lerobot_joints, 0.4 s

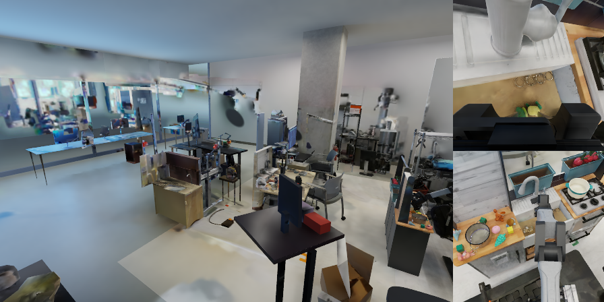R joints -24 176 135 -15 10 -21, 533 -285 129, 42 -38 -82, -19 -93 33, 44. Camera 1027 2990 1475, 56 -79 -25, -81 -58 0
{"j1.pos": -23.9, "j2.pos": 176.5, "j3.pos": 134.6, "j4.pos": -14.7, "j5.pos": 10.2, "j6.pos": -20.7, "grip.pos": 59}

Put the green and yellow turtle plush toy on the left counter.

{"j1.pos": -24.2, "j2.pos": 181.7, "j3.pos": 137.9, "j4.pos": -14.6, "j5.pos": 10.1, "j6.pos": -22.1, "grip.pos": 61}
